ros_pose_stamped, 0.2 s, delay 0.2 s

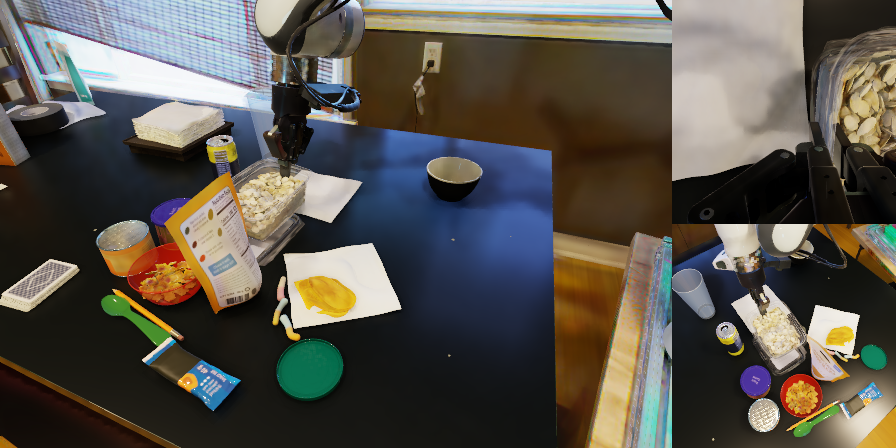R 716 -2 90, -2 27 -96, -8 96 27, 9. Camera 225 501 463, 48 -65 -59, -82 -58 -3
pose: {position: {x: 0.7164, y: -0.0024, z: 0.0895}, orientation: {x: 0.040, y: -0.990, z: -0.135, w: 0.006}}
gripper: {position: 0.0093}

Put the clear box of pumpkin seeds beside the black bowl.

pose: {position: {x: 0.7198, y: 0.0011, z: 0.0999}, orientation: {x: 0.042, y: -0.989, z: -0.144, w: 0.006}}
gripper: {position: 0.0000}
